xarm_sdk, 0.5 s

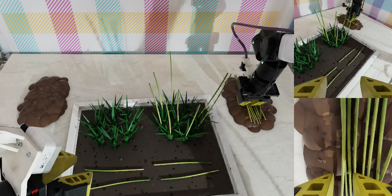R 460 -321 35, 16 1 -99, -3 -100 -1, 19. L 135 102 249, 64 -66 -39, -68 -72 10, 38. Camera -30 -1 585, 68 -1 -73, -1 -100 0
right.set_servo_cartesian([459.7, -320.8, 34.8, -179.4, -9.2, -1.6])
right.set_gripper_position(173)
left.set_servo_cartesian([135.1, 101.6, 249.3, 166.2, -66.3, -30.7])
left.set_gripper_position(352)

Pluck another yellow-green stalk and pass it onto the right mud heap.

right.set_servo_cartesian([412.3, -305.1, 108.5, -175.2, -27.3, 7.1])
right.set_gripper_position(333)
left.set_gripper_position(363)
